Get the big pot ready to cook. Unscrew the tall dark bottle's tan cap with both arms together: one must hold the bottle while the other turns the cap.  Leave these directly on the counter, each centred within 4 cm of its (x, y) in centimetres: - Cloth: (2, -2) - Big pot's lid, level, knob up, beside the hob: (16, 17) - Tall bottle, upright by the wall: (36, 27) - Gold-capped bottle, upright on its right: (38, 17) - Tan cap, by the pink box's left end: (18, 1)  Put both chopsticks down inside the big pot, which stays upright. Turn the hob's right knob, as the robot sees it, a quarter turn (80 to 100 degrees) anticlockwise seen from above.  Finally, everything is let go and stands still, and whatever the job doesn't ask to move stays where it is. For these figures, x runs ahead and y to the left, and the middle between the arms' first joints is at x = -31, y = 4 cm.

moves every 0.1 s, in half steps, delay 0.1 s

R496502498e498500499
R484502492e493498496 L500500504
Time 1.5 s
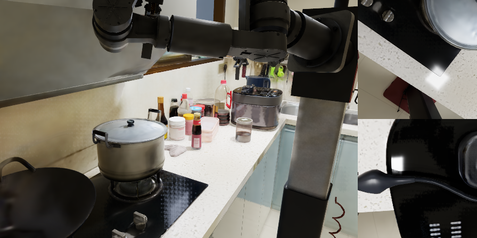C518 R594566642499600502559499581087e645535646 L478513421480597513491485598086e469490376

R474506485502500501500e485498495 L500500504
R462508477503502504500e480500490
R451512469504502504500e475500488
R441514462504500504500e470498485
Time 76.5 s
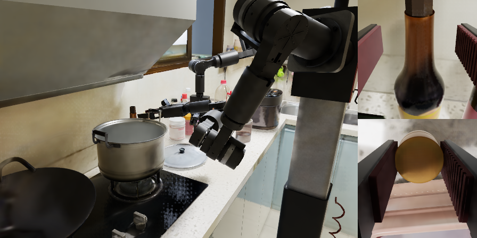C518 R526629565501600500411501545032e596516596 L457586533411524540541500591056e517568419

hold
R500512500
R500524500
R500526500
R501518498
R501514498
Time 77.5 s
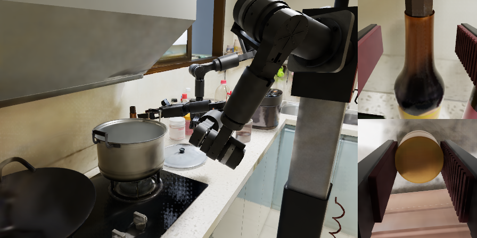C518 R526634565501600500411501545039e596518594 L457586533411524540541500591056e517568419

R500500500500500500507
hold
hold
hold
R500488500500500500515
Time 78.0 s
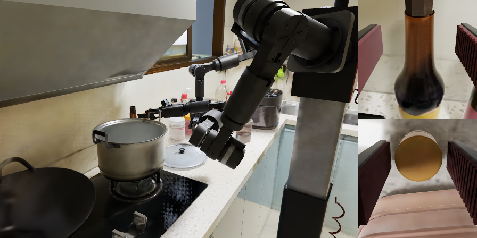C518 R526634565501600500411501545044e596518594 L457586533411524540541500591056e517568419

R500476500500500500515
R497472501499500502511
R499472502
R501470503
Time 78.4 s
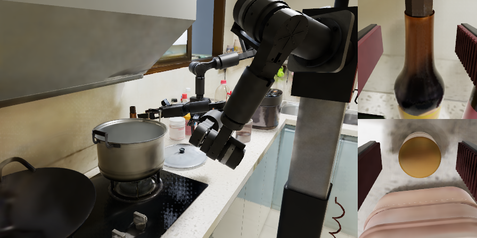C518 R526630564500600499411500545058e596517597 L457586533411524540541500591056e517568419

R499470502
R499482502
R499494502
hold
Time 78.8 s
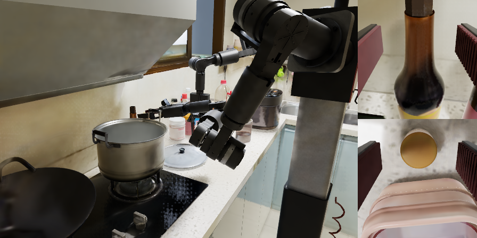C518 R526626564500600499411500545058e596515599 L457586533411524540541500591056e517568419

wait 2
R501496498e501502503
R503484495491500500500e507506521
R501462494479502501500e518510549
R494436504473504505500e530514571
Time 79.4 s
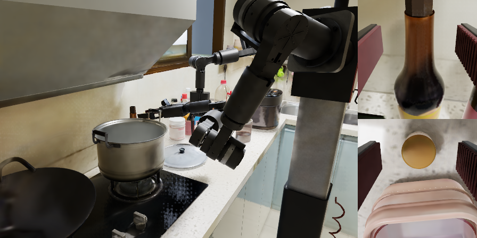C518 R526621563499600493411503545058e598516605 L457586533411524540541500591056e517568419

R485410526472504511500e542516586
R479384552473502518500e553512596
R475366586479502523500e561506602
R477356609487504527500e566500596
